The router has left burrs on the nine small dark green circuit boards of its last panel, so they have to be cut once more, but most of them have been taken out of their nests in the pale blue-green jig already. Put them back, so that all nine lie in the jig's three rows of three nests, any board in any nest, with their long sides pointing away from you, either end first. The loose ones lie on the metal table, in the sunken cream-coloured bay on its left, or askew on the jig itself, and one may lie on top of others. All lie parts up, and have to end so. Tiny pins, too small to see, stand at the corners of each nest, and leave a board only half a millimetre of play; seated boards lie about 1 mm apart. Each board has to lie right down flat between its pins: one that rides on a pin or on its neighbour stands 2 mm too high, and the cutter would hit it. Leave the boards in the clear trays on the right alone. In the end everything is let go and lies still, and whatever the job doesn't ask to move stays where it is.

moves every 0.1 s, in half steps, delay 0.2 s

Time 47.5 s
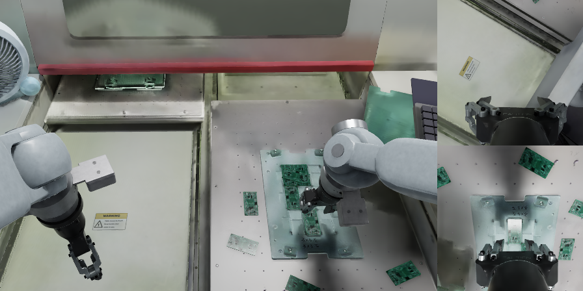C550 R556693360500597525400500501046e604570286 L440674324501600501551501414100e433541255

R497532567500500500477
R503524528500502500493
R501516504e487500506
R498512500e487496504
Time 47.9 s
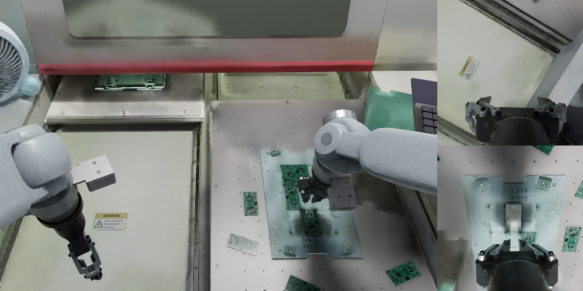C550 R556698371500597524400500501018e599574292 L440674324501600501551501414100e433541255

R502506502
hold
R501500496
R500500488
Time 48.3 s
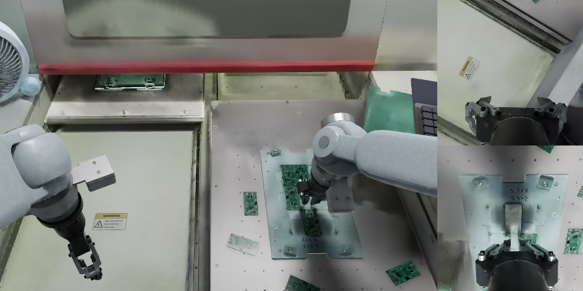C550 R555700371500597524400500501017e598574293 L440674324501600501551501414100e433541255

R501500482
R501500482
R502500488
R501500496
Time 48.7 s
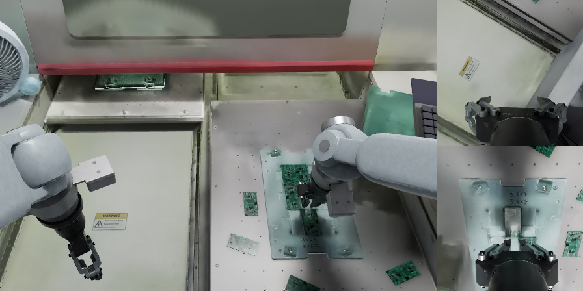C550 R555700369500597524400500501017e598574292 L440674324501600501551501414100e433541255

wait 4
R502496500
R502492500
R500490478
R500490453
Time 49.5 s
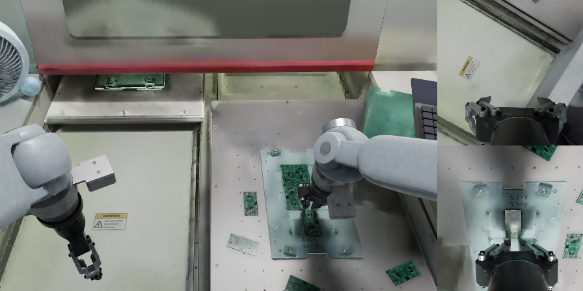C550 R555700368500597524400500501017e599573291 L440674324501600501551501414100e433541255

R501496431
R503502422
R502508449e507480483
R499512480e493490497
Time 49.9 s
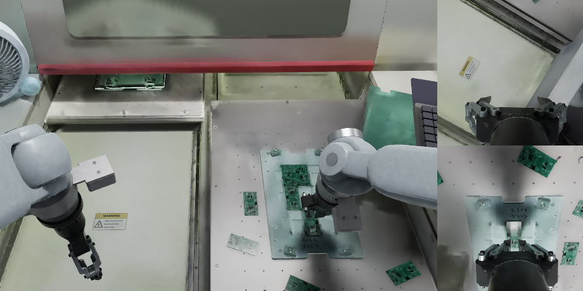C550 R556698361500597525400500501017e602570288 L440674324501600501551501414100e433541255

R498510498
R498512498
R498508498
R500506498
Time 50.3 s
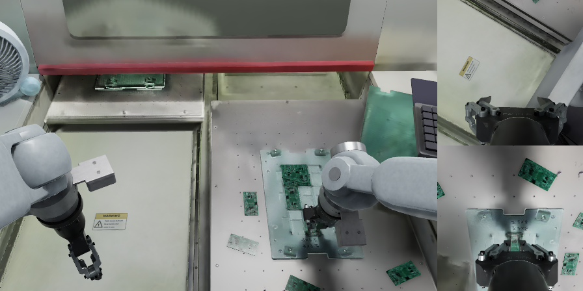C550 R556700354500597524400500501017e603568286 L440674324501600501551501414100e433541255

R500506498
R500506498
R500506498
R500506498
R500506498
R500506498
R500502498
R500498498
R499494520
R499490543
R497490555
R495494554
